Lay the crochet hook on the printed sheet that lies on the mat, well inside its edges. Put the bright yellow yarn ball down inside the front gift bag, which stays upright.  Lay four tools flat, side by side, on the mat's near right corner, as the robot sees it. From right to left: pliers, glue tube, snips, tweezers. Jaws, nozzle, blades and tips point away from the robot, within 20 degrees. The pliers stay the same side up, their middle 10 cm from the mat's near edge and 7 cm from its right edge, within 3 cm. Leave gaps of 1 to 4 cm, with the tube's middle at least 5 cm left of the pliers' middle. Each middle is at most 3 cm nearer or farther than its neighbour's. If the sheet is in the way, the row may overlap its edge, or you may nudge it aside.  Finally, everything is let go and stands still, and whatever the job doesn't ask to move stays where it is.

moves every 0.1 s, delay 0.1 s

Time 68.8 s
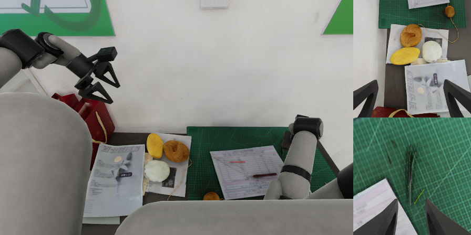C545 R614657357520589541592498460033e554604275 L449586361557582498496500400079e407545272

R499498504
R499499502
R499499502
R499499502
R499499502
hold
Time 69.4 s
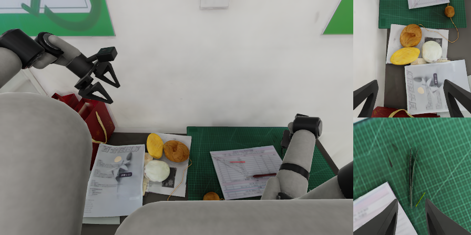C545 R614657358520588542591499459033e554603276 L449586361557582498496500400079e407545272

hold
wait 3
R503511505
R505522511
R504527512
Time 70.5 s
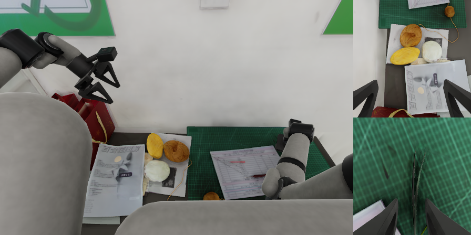C545 R616669364519589542591500459033e555599283 L449586361557582498496500400079e407545272

R503504504
R504505502
R503502501500500499495
R500500500500500500495
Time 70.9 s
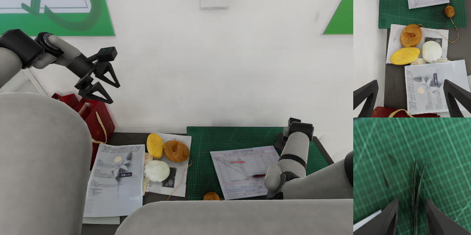C545 R617669366520588543591500459032e557597285 L449586361557582498496500400079e407545272

R500500500500500500490
R501496500501500500490
R501498499500500500490
R500501499500500500491
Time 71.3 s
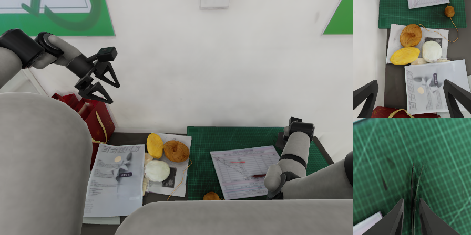C545 R617669366520587544591499459018e557597285 L449586361557582498496500400079e407545272

R500501499500500500492
R499500499499500500494
R499500498499500500495
R500500499500500500495
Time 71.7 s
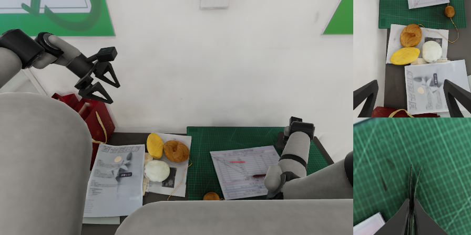C545 R618669367521587544591499459006e557597285 L449586361557582498496500400079e407545272

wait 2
R499493499500500500505
R500485499
R501480500
R500479501
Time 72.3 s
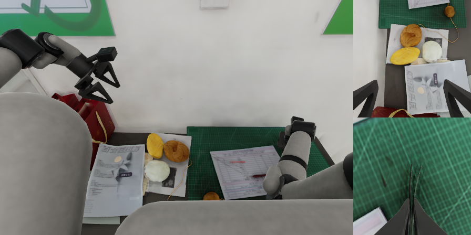C545 R618666365521588543591499458005e556598284 L449586361557582498496500400079e407545272

R499487502
R499495501
hold
hold
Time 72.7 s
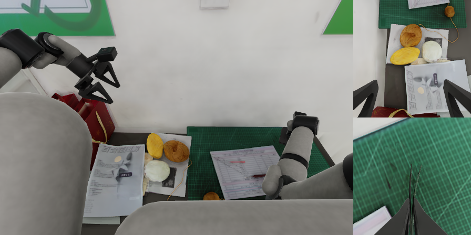C545 R618661366521587544591499458005e556598283 L449586361557582498496500400079e407545272

hold
hold
hold
R495498487500496500500
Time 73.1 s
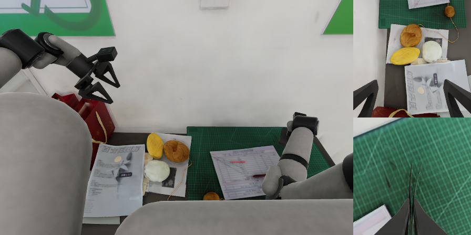C545 R618662366521587544591499458005e555599282 L449586361557582498496500400079e407545272

R491498472500493500500
R491502460499493500500
R494505455497494499500
R493503458498493499505
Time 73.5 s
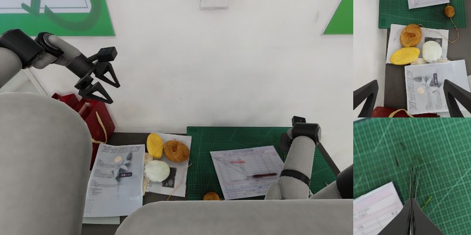C545 R612660357516587546594500467001e554606271 L449586361557582498496500400079e407545272

R490500462499492500500
R492500461499492499500
R500500500500500500500
R500500500500500500500
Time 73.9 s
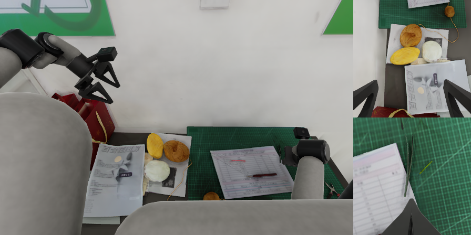C545 R609661343511588547597500476000e555611255 L449586361557582498496500400079e408545272

R498491504
R501493497
R502505494
R502502497
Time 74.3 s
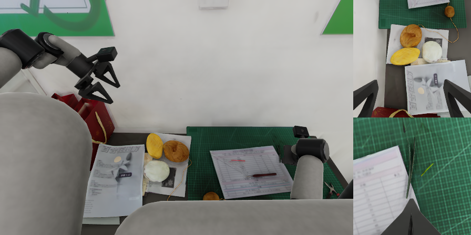C545 R608659345511587548597500477000e555611255 L449586361557582498496500400079e408545272

R502499499
R502499499
hold
hold
hold
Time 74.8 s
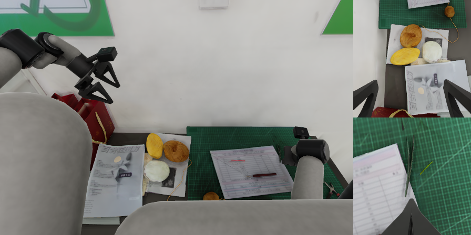C545 R608659345511587548597500477000e555611256 L449586361557582498496500400079e408545272

hold
R504504514493501501520
R506509526487501503520
R507499527492500501514
R507492528495500500500
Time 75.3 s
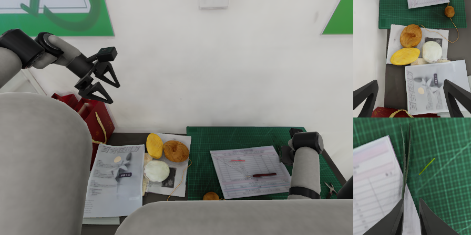C545 R609665348509593537597501475019e560608264 L449586361557582498496500400079e407545272

R506502520492501500500
R504506517491501501500
R505500517494500500500
R505495513
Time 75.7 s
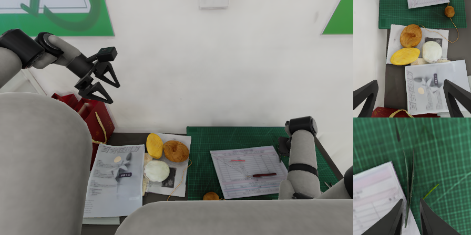C545 R610667355506596527597501475020e564602276 L449586361557582498496500400079e407545272

R505498508
R504504503
R502507503e493494509
R500506505e493493510
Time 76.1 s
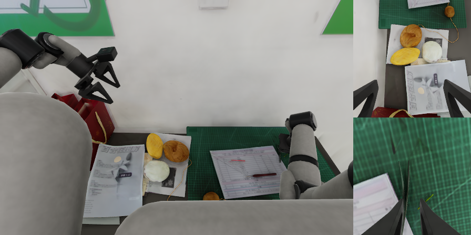C545 R613667357507596525597499474020e565598281 L449586361557582498496500400079e407545272

R497502507
R497503506
R499505504
R499504502
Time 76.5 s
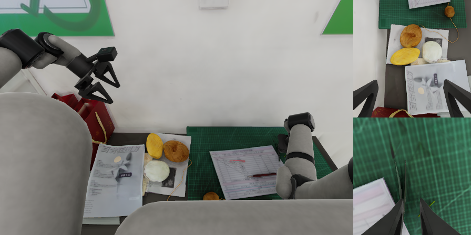C545 R613669359507596526597499475020e564597283 L449586361557582498496500400079e407545272

R496503500
R496503499
R496503499
R496503499
R496503499
R496503499
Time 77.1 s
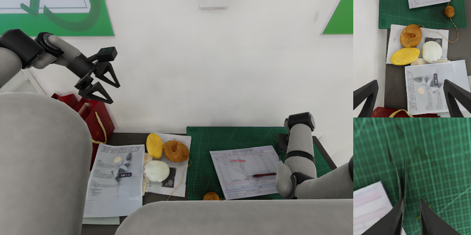C545 R614669360508596526597499475020e564596284 L449586361557582498496500400079e407545272

R496503499
R497503499
R497503498
R497502498
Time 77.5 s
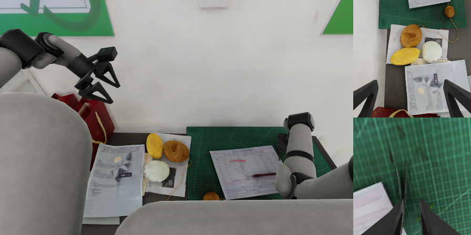C545 R614669360508596527597499475020e564596284 L449586361557582498496500400079e407545272

R497502498
R498502498
R498502498
R498502498
R498502498
R498502498
R498502498
R498502498
R498499498
R498495498
R497495500
R497496503
R497495505
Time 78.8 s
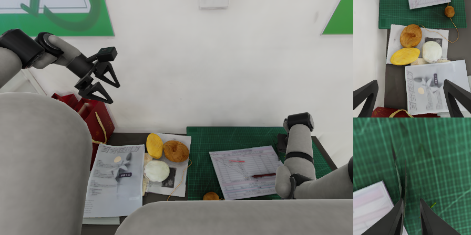C545 R612669360507596527597500475020e563597284 L449586361557582498496500400079e407545272

R497495504
R500496502
R502496502
R503495502
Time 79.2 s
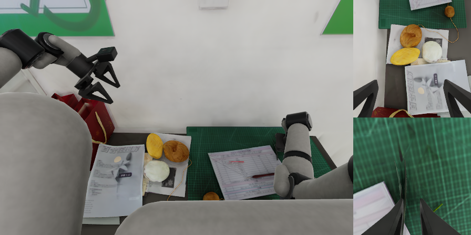C545 R611669361507596527597500475020e563597284 L449586361557582498496500400079e407545272

R503495501
R503495501
R503495502
R503496502
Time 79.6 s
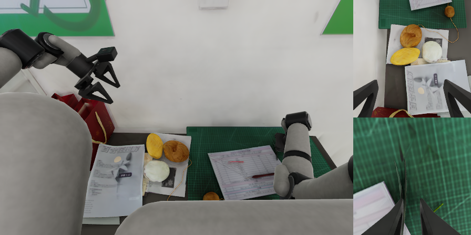C545 R610669361507596526597500475020e563597284 L449586361557582498496500400079e407545272

R503496502
R503497501
R502498501
R501498500
hold
R501498500
hold
R500493501
R500488501
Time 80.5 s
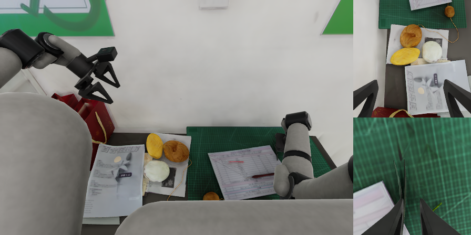C545 R611668360507596526597500475020e563597284 L449586361557582498496500400079e407545272

R500491501
R502496500
R501501498
hold
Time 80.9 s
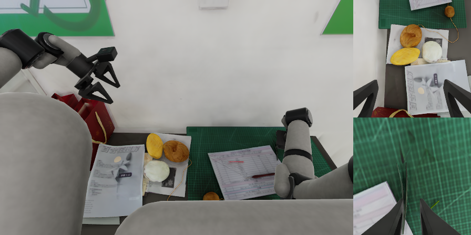C545 R611665361508596526597499475020e563597284 L449586361557582498496500400079e407545272

hold
hold
R497501503499498500500
R495502507499497500500
R495501507
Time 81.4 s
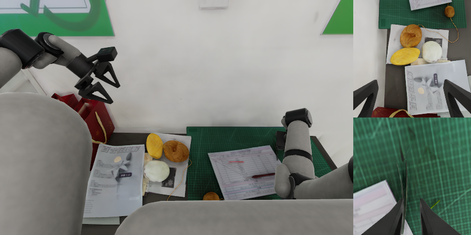C545 R610667360507597525597499476020e563597284 L449586361557582498496500400079e407545272

R499499507
R500502505
R500504502
R499505502
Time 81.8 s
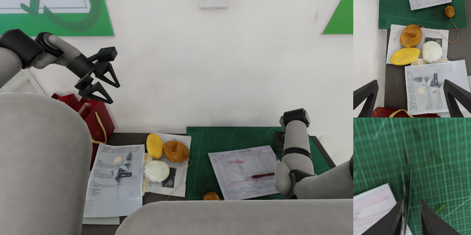C545 R610668362507597524597499477020e563595286 L449586361557582498496500400079e407545272

R499504503
R498504503
R498504502
R497503501
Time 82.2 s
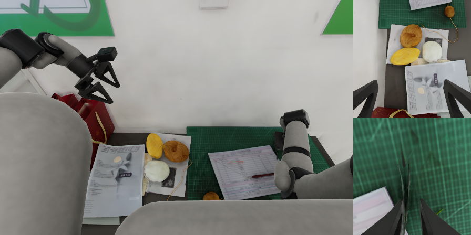C545 R611669363508596525597498478020e563595286 L449586361557582498496500400079e407545272

R496503500
R496503500
R496503500
R496503500
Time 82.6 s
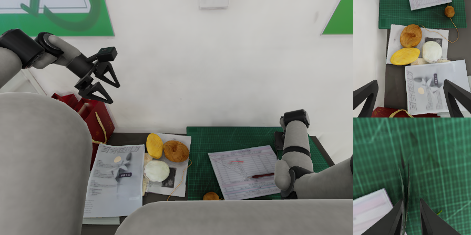C545 R611669363508596525597498477020e563594287 L449586361557582498496500400079e407545272

R496503499
R496503499
R497503499
R497503498
R497502498
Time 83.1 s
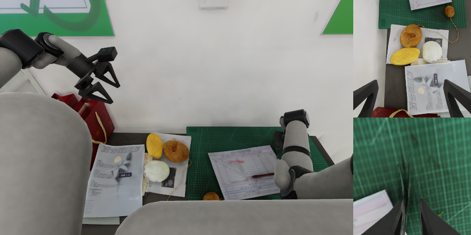C545 R611669363508596526597498477020e563594287 L449586361557582498496500400079e407545272

R497502498
R498502498
R499502498
R498502498
R499502498
R503496502
R503497502
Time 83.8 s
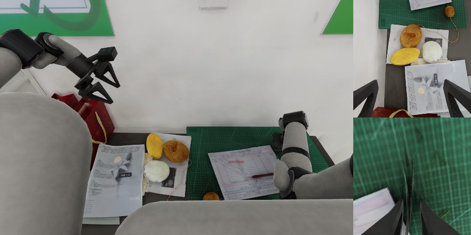C545 R610670362507597525597499477020e563595287 L449586361557582498496500400079e407545272

R503496501500499499495
R503495502500499499495
R504495501500500499491
R504496501501500499492
R505495502501500499494
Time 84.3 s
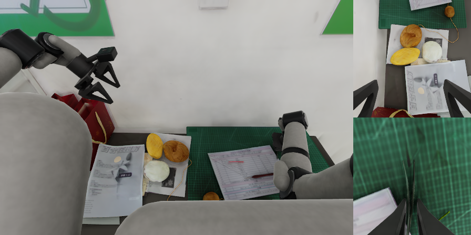C545 R609670362506597525597499478010e563595286 L449586361557582498496500400079e407545272

R505495502501500499495
R504495502500500499495
R503496502500500499495
R502488503501500500505
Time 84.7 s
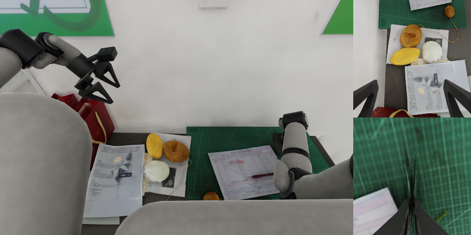C545 R609670362507597525597499478007e563595286 L449586361557582498496500400079e407545272

R502481502
R504477502
R506478500
R505485500
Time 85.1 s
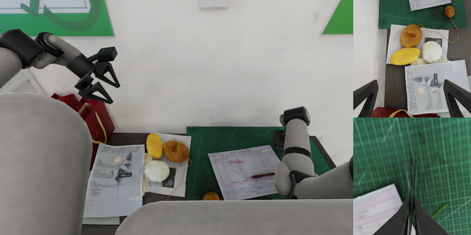C545 R609665363505596526597501478007e564596285 L449586361557582498496500400079e407545272

R504494499
R503498499
R502498500
R503497501
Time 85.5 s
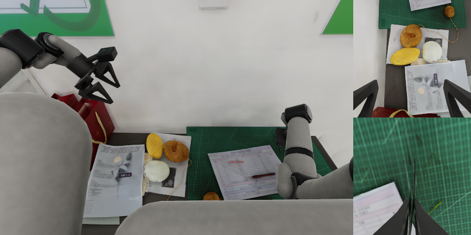C545 R609663363505596526597501478007e564596284 L449586361557582498496500400079e407545272

R502497501
R502498500
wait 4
R497498486501498499500
R494496471502497499500
R493501459501498500500
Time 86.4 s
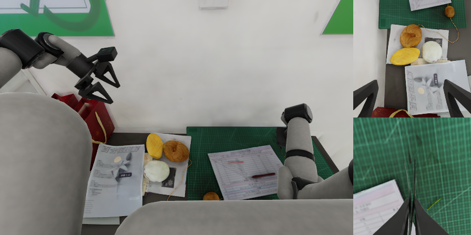C545 R608660361507596529598499480007e565599280 L449586361557582498496500400079e407545272

R497508467
R496505469500498500500
R492497471503496500500
R493497464503497500500
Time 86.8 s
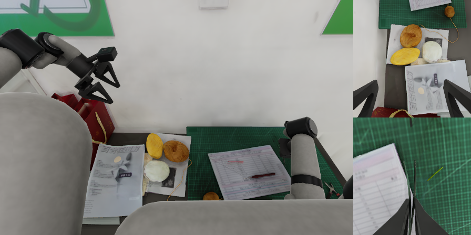C545 R606660349506595530598499483007e566606265 L449586361557582498496500400079e407545272

R495505470
R494506470500498501500
R493499470502497500500e487507466
R491500463503497500500e483507460
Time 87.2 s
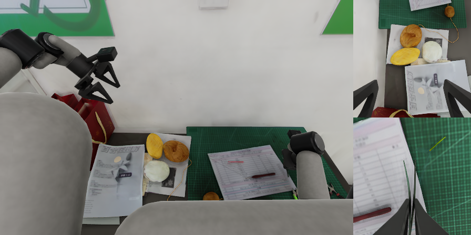C545 R604660337506594532599499486007e565610252 L449586361557582498496500400079e408545272

R492506472
R492506473501498502500
R492501473503497501500
R491502466503497500500
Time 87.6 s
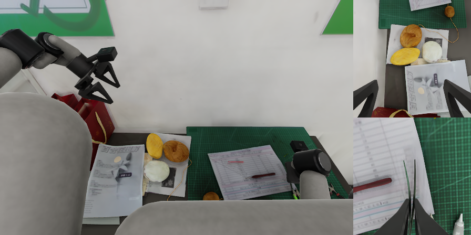C545 R602660325506594535599498489007e560612239 L449586361557582498496500400079e408545272

R490507472e478499475
R493505478501498502500e479499481
R496500483502498501500
R497500483
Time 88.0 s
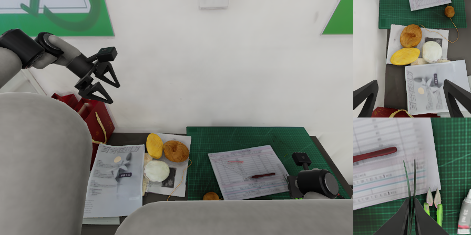C545 R599662315504593537600499492007e553612229 L449586361557582498496500400079e408545272

R495504483501499501500
R496501488
R496500491
R497501493
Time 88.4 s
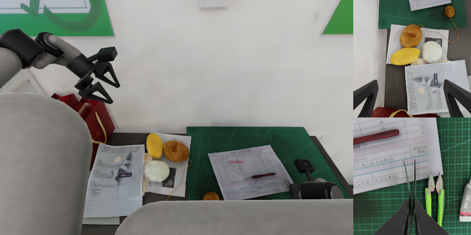C545 R598663309503593538600499493007e549611223 L449586361557582498496500400079e408545272

R498500494501499500500
R498500493e487498495
R498500492e486498495
R498500494
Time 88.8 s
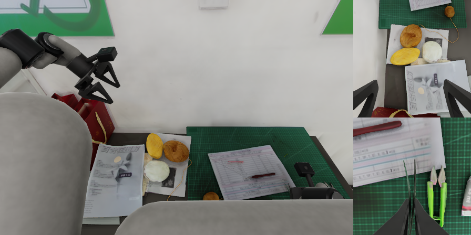C545 R597663307503592538600499494007e546610221 L449586361557582498496500400079e408545272

R500499497
hold
R500498501
R500498501
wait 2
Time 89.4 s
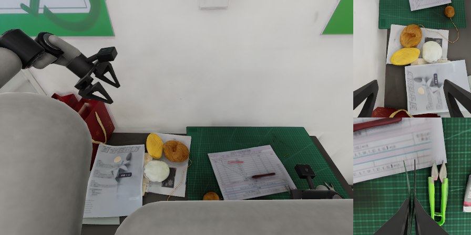C545 R597663306503592538600499494007e545610220 L449586361557582498496500400079e408545272

hold
hold
R499504501
R499509501
R499510501
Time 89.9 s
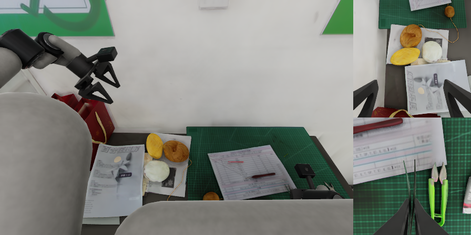C545 R596663306503592539600499495007e544610221 L449586361557582498496500400079e408545272

R499510500
R500508501
R500508500
R500507501
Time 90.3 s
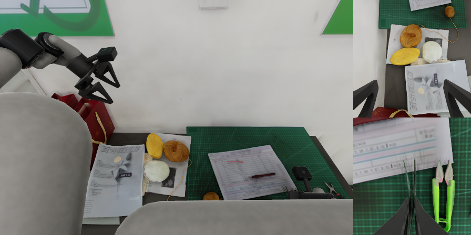C545 R596667306502592538600500495007e542610222 L449586361557582498496500400079e408545272

R500506501e491500505
R500503501501500500515e493500504
R501501500501500500515
R501500500500500500511
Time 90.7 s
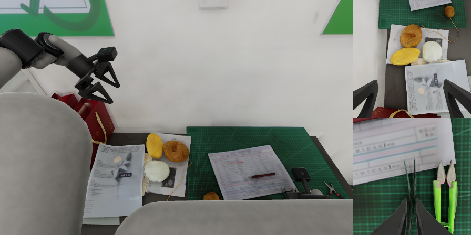C545 R596669306503592539600499494015e540610223 L449586361557582498496500400079e408545272

hold
hold
hold
hold
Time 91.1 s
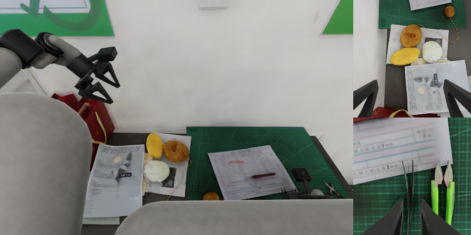C545 R597669306503592539600499495021e541610223 L449586361557582498496500400079e408545272

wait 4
R499486505
R499472510
R492468521501497499507
R485475525501495499507
R481483522501495501500
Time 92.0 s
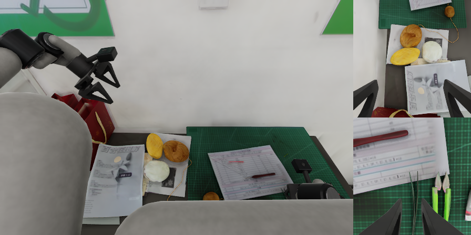C545 R594661311501592539600500496025e545611224 L449586361557582498496500400079e408545272

R482488519500496500510
R477491523501495500509
R474492525501494501505e499502516
R486495515500497500500e494501512
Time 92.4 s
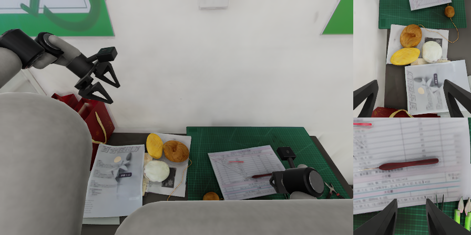C545 R584657320497592540600502504034e549612228 L449586361557582498496500400079e408545272

R484495515500497501510
R478495519500496501510
R471494525501494502506
R486494516501497500500e491500513
